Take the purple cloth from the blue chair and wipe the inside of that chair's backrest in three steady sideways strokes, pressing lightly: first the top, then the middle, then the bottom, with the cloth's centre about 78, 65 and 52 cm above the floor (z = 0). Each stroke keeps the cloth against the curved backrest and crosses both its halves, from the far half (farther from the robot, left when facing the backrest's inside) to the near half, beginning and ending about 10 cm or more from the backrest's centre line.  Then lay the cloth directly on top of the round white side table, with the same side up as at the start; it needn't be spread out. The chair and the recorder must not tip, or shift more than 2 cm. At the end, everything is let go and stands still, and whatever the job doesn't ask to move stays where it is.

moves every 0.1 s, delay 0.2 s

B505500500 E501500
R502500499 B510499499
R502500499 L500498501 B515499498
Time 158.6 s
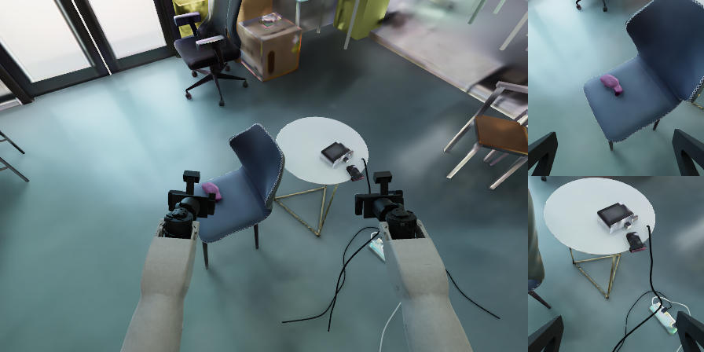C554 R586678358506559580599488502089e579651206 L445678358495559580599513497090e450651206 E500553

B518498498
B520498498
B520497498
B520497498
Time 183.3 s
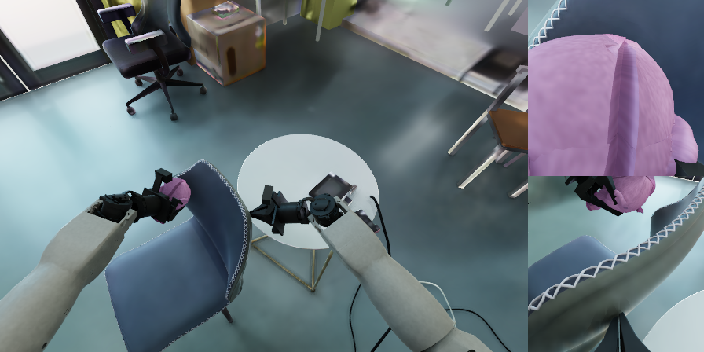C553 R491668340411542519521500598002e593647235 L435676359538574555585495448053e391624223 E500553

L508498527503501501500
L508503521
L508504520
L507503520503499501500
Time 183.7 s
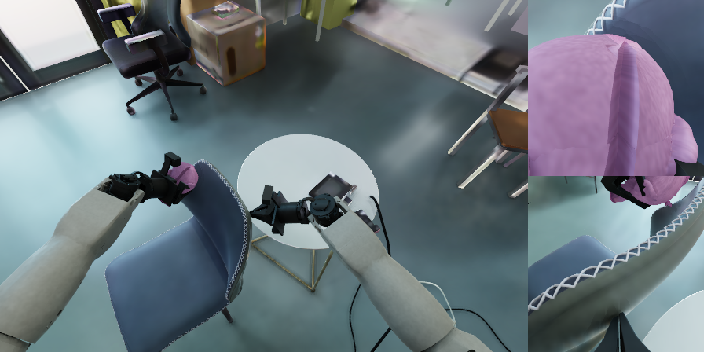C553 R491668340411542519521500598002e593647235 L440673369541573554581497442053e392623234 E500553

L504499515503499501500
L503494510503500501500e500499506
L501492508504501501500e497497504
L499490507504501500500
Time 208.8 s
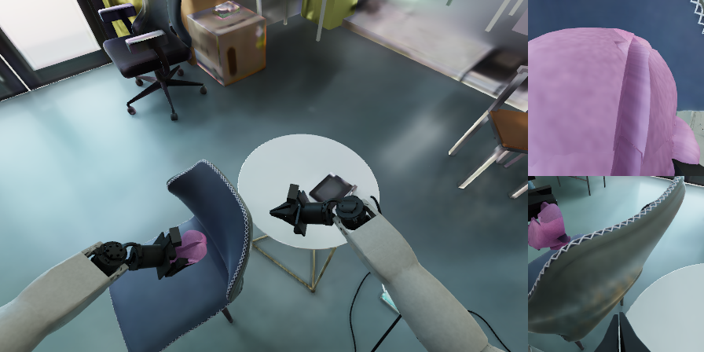C553 R508663338412541524527500596008e603645227 L452681320571563531541500409051e372603212 E500553

R534496478498511497540 L492440515499490503500
R534495478499511497540 L498440522499490503500
R533495478499511496529 L504442527499491503500
R533495477499511496514 L510457531500493502500
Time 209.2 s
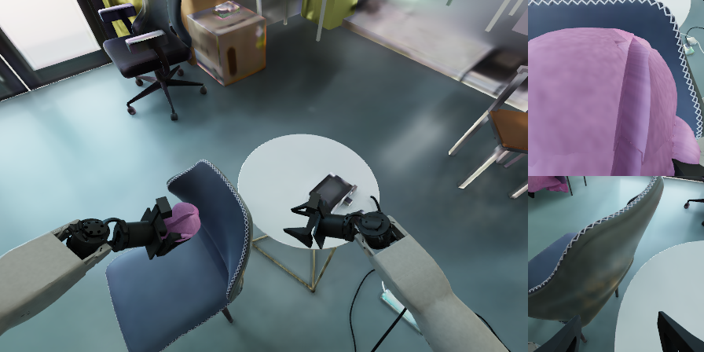C553 R519658330417543536540501592068e610644213 L452655325566564539552499415051e366593212 E500553

R521499486499507497505 L511470529501494502500e513525517
R522500486499506498500 L519471537500493502500e521536527
R517502494499505498500 L532476545499494502500
R511503497500504498500 L543478557499494503500e540547563
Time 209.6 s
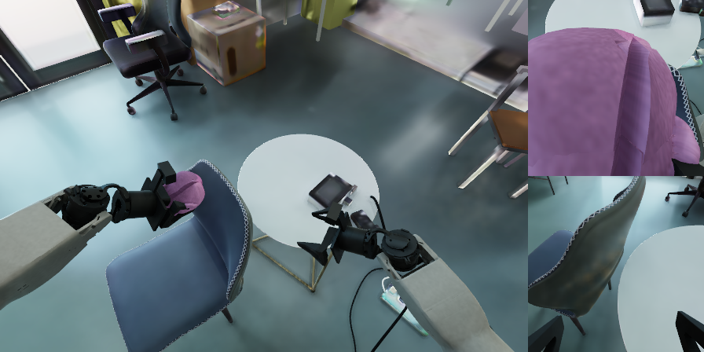C553 R529654323422545544550501587089e614642200 L457639335562565544558499419051e368596218 E500553

R505509500499502497500 L553478572500494503500e551548579
R506506504 L563482581499494504500e561545593
R506505504 L575486588498494505500e571542604
R506505504 L586487595498495505500e581536614
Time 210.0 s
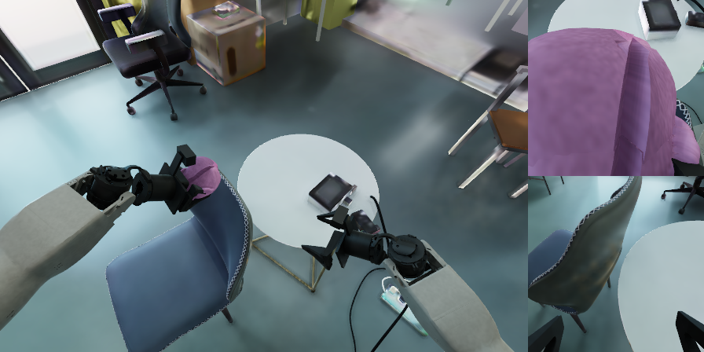C553 R531654321423545546552501586089e615641196 L466636344560567544561498421051e376606228 E500553

R504504503 L595487603498495506500e585522625
R503503502 L604488609497495507500e588506634
R502502501 L610496613496496509500e593494639
R501502501 L615504617495496510500e602487640
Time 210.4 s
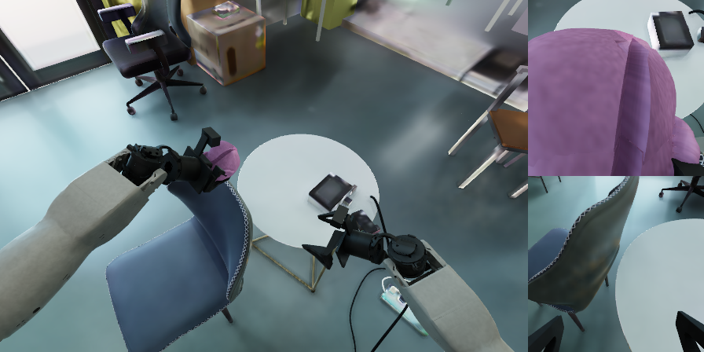C553 R532654321425546547553501585089e615641196 L477636357558568545564497423050e386613243 E500553

R501502500 L616523615494496512500e609483636
L615541613493496514500e616481630
L605564601491496516500e614481616
L593583588490496518500e612482602
